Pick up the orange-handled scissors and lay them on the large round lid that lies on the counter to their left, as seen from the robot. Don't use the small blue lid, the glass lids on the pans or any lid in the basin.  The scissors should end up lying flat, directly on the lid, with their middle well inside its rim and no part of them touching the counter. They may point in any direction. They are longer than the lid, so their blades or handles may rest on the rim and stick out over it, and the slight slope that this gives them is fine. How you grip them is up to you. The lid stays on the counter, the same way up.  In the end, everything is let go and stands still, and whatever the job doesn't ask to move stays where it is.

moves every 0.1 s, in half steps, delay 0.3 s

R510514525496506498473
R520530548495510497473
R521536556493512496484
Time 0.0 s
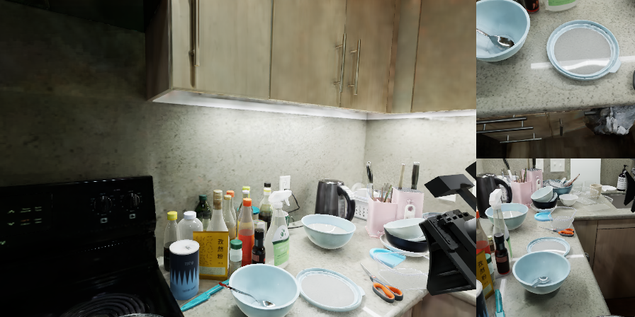C507 R589565344465570563588501548072

R524550566490512497506
R524552571488512496500
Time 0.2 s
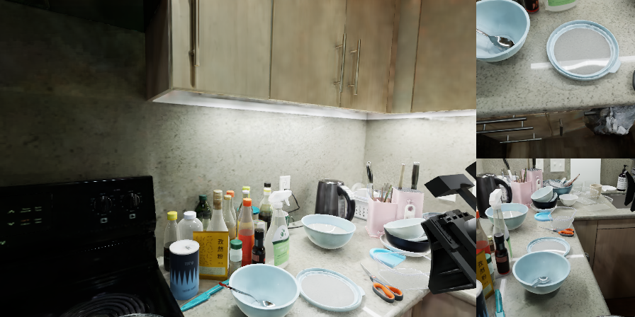C507 R589565345466569563588501547051

R525550578490512497500
R524550580490512497500
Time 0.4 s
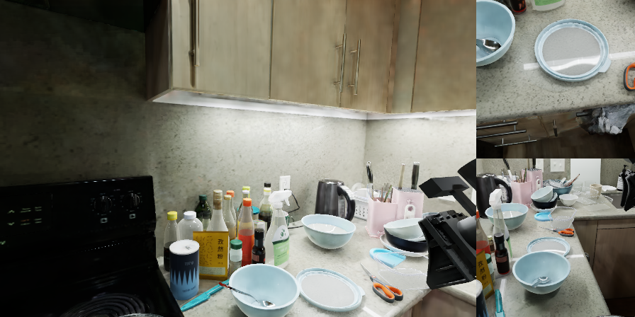C507 R592568350469571563591501542046

R523552577490510497500
R523552577490510497500
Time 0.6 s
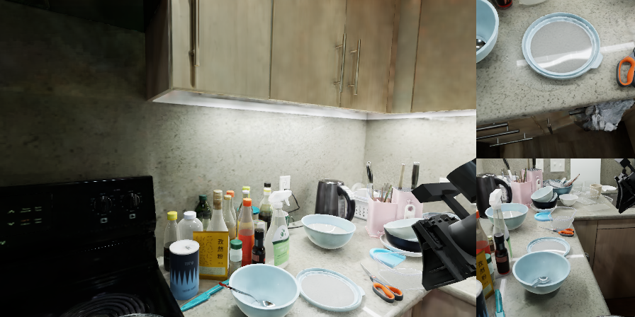C507 R594571355473573562592502538047

R525556578490512497500
R528558577490512497500
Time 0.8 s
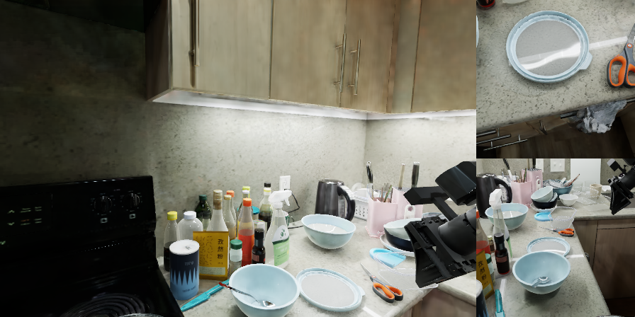C507 R597575361477575562594502534047

R529558575490512497500
R532560575488514496500
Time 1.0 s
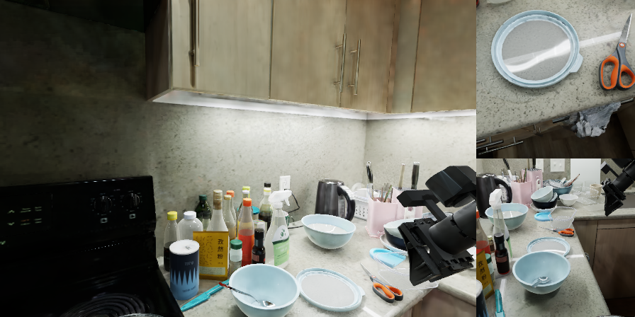C507 R599578367479577561595502530047

R533560575488516496500
R534562574487516495500
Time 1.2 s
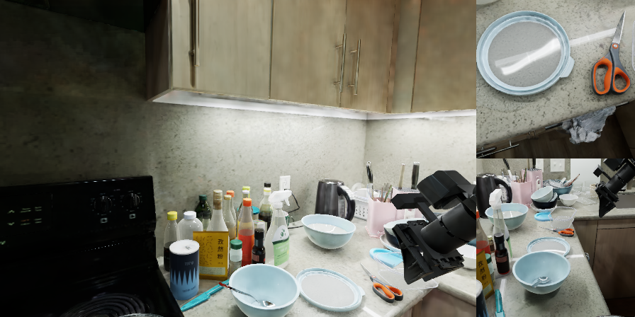C507 R600581373482578560596502527047

R536566570487518495500
R538570567484520496500
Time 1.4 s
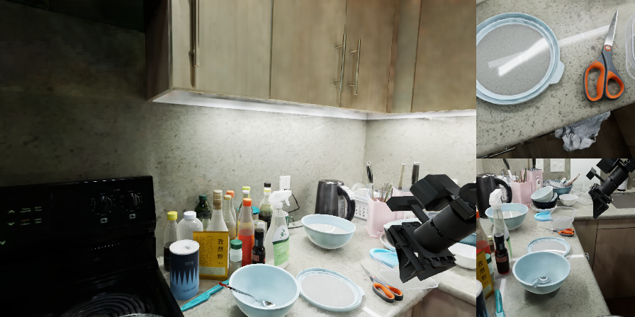C507 R602585379484579559597502524047

R542574559480520494500
R541574552479520494500
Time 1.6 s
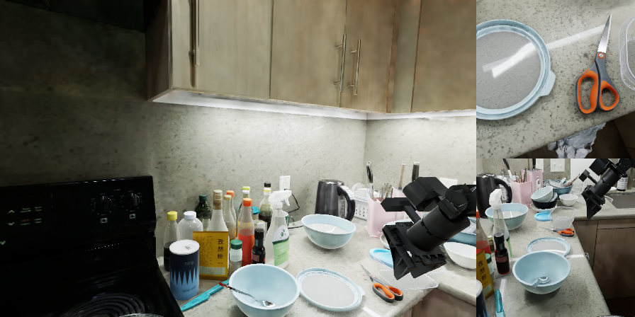C507 R604587386486580559598502521047

R541574534477520493500
R537572519474518494500
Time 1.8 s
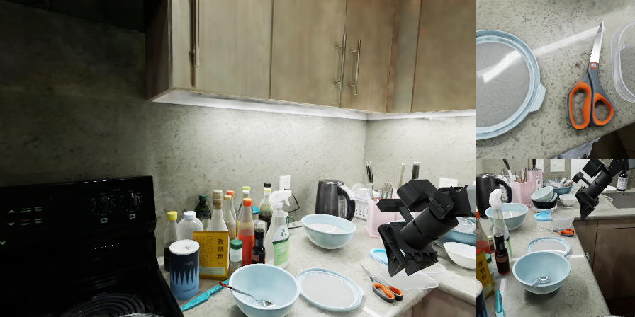C507 R606590394488580559598502518047

R535568507474516494500
R530562495476514494500
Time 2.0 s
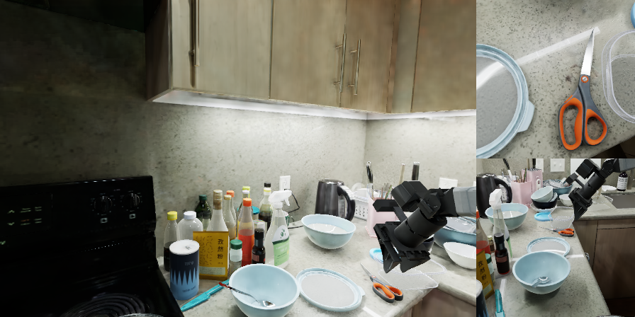C507 R608593401490580560599502514047

R529560488476512494500
R525560486478510495500
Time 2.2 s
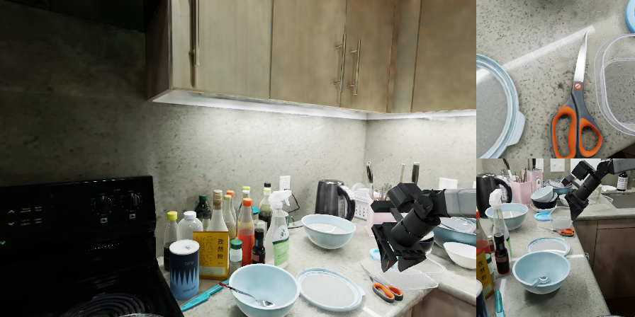C507 R609595405492580559599501511047

R525558490480508494500
R526560489480508494500
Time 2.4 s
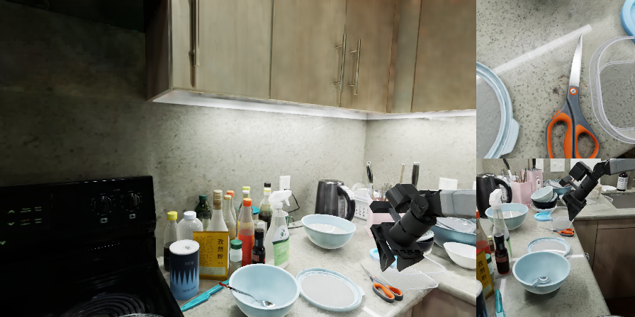C507 R610596407493581558600501510047

R526560489479508494500
R525558490480508494500
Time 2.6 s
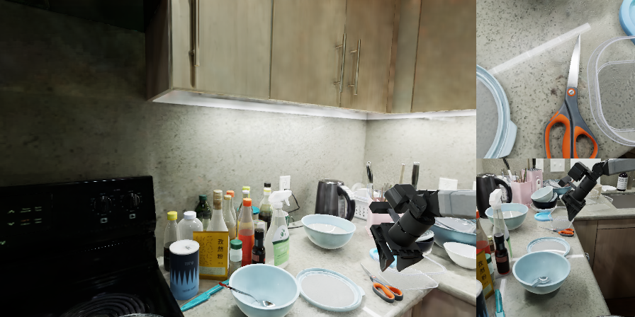C507 R610597408494581558600501509047

R526558489480508494500
R525556481479506496500
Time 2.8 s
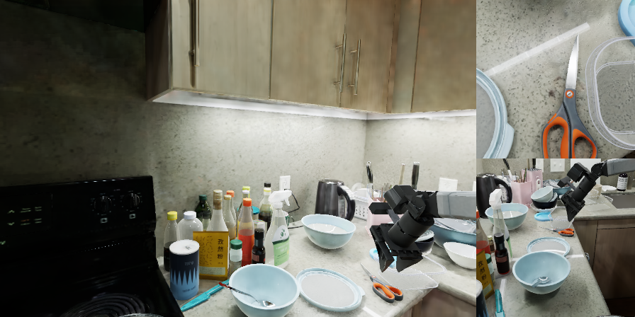C507 R611597409494582557600501508047

R523554478479506496500
R521552477480506494500
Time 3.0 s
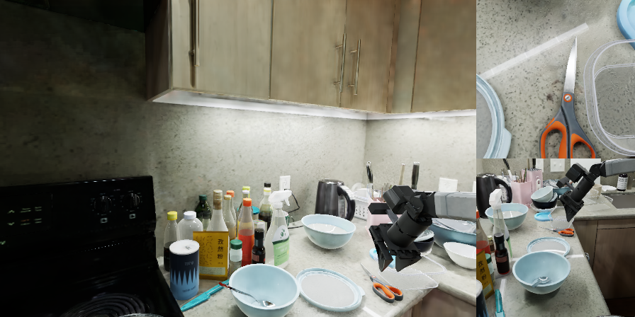C507 R611598410495582557600501508047

R516550477480506494500
R516550477480506494500
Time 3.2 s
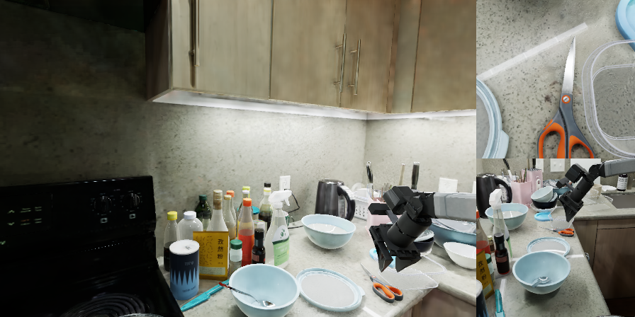C507 R612599411495582557600501507047

R516550477482506495500
R515546476482504495500
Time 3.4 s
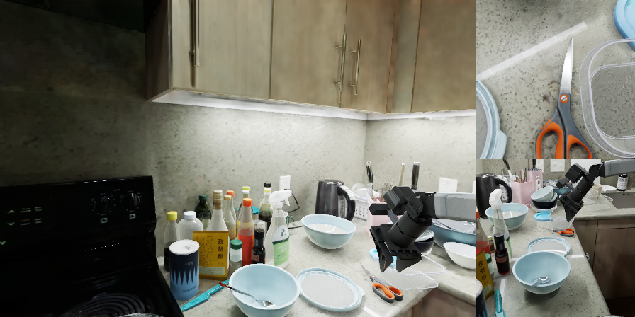C507 R612599411495582557600501507047

R512532481487504498500
R508518488492502498500
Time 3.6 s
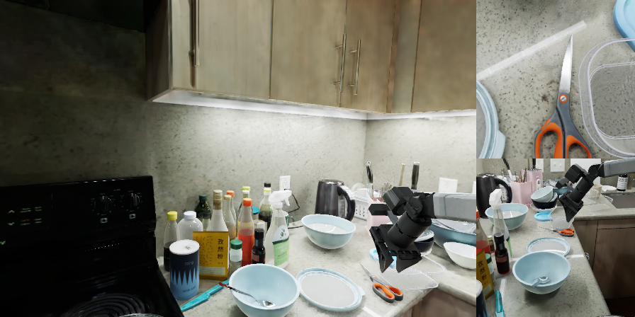C507 R613600410496583556600500507047

R505506496
hold
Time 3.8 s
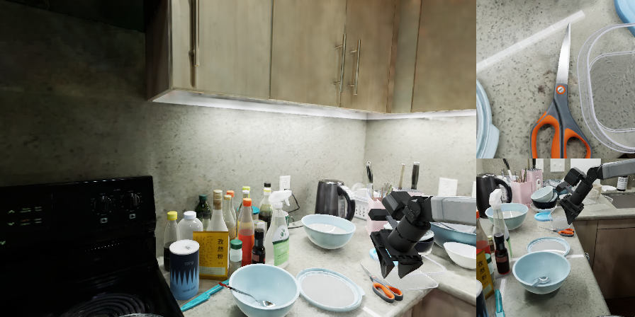C507 R613603409497585552600499506047

hold
hold
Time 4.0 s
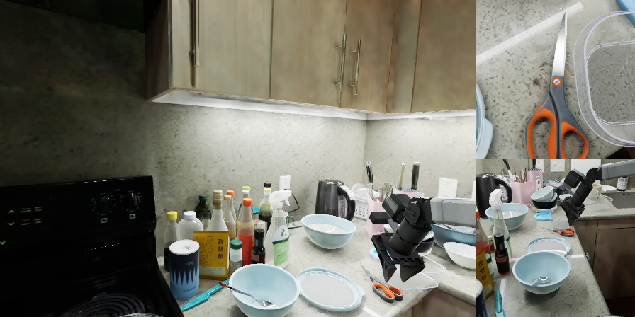C507 R614605408498587550600499505047

R499516520502500501482
R501530538504500502482
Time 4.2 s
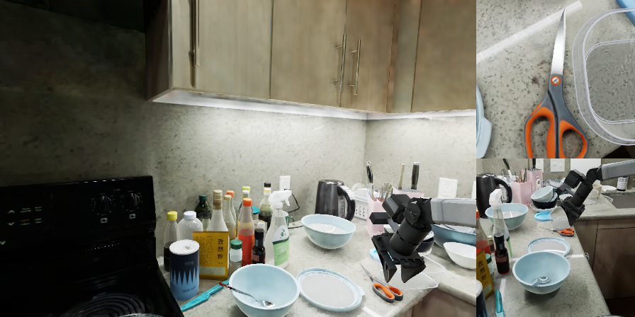C507 R614605408499587550600499505047

R501528538504500502494
R502532528504500502507
R501524521506500501500
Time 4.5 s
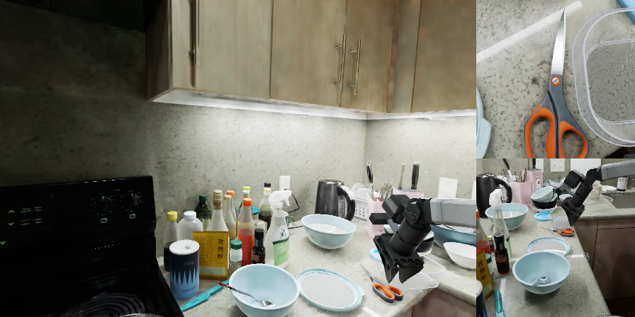C507 R614606409499587550600499505028

R497520523510498503500
R497520523511498501500
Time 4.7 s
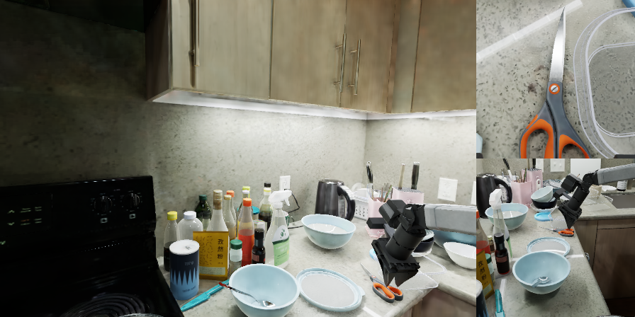C507 R615611411499588548600499505029

R496526521508498502500
R496524521508498502500
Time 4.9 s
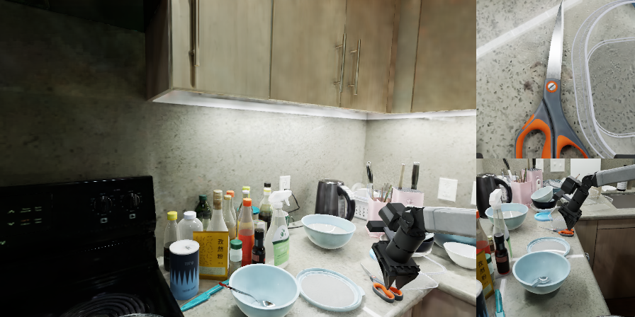C507 R615613411499588548600499504029

R496522521510498503500
R495522518510498503500
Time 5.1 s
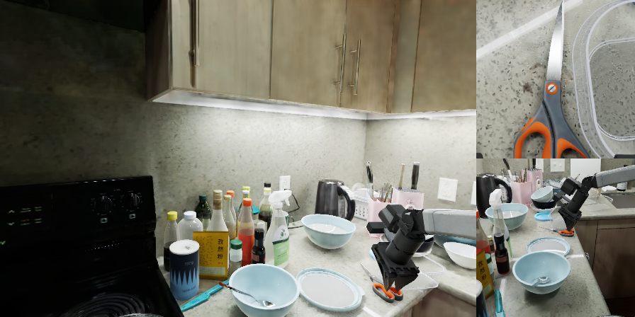C507 R615614411499588548600499504029

R495516518508498502500
R495512518508498502500
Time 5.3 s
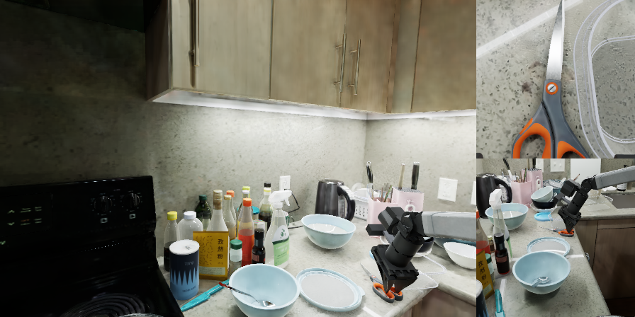C507 R615616411499588548600499504029

R495512518510498503500
R495510518510498503500
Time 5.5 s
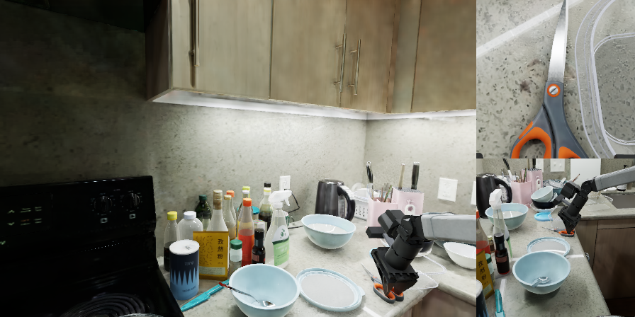C507 R615618411499588548600499504029

R496510516508498502500
R496510516508498502500
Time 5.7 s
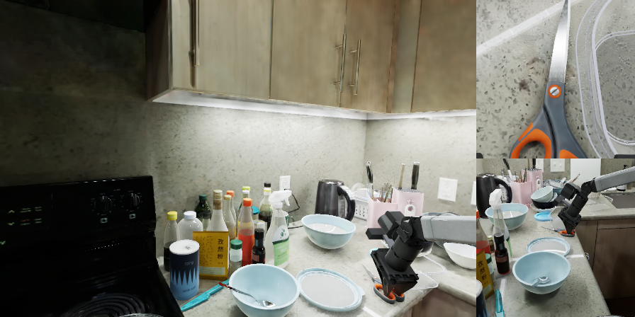C507 R615619411499588548600499504029

R495510518508498502500
R495508518508498502500
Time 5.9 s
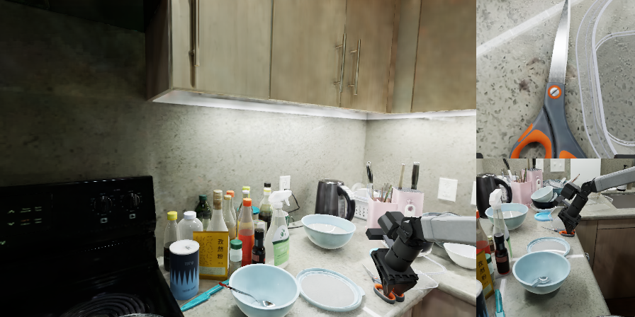C507 R615619411499588548600499504029

R495508518508498502500
R495508518508498502500
R496510516508498502500
R495508518508498502500
R496508516508498502500
R496508516508498502500
R495510518508498502500
R496510516508498502500
R496510516508498502500
R496510516508498502470
R496508516508498502470
R502504514507498499482
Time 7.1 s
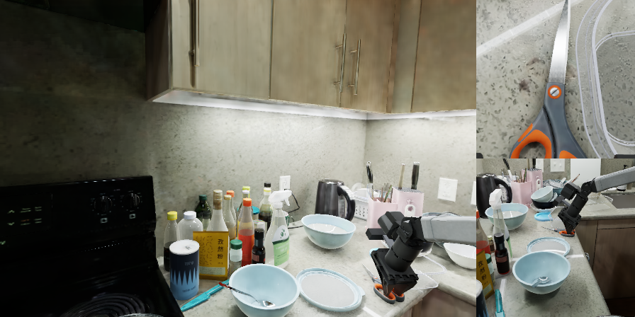C507 R615619411499588548600499504029

R500504513507498499483
R500504509505498498483
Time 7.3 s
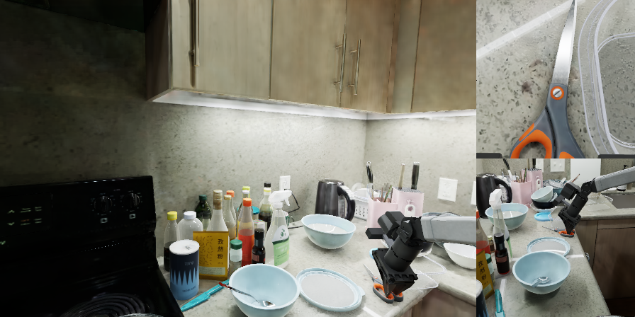C507 R615619412498587549600500504018

R501504507505498498483
R494476508509498500490
